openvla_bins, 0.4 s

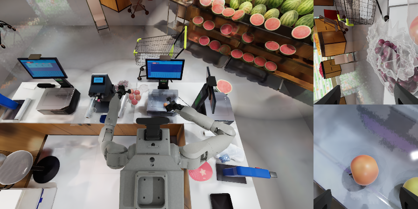R 122 10 1416, -37 -12 92, 82 -51 27, 75. L -379 -198 1541, 10 -55 83, -1 83 55, 59. Camera 1471, -1 -48 -88

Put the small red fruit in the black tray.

118 124 149 128 128 128 216 128 128 128 128 128 128 169
